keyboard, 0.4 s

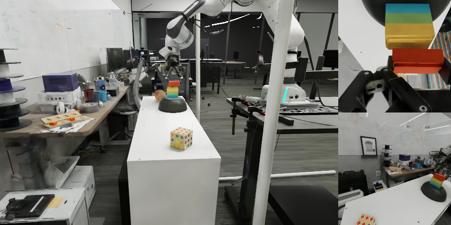R 29 166 1098, 3 77 -64, 100 -2 3, 64. Camera 321, 0 30 96, 100 -1 0

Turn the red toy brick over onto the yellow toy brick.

> x40
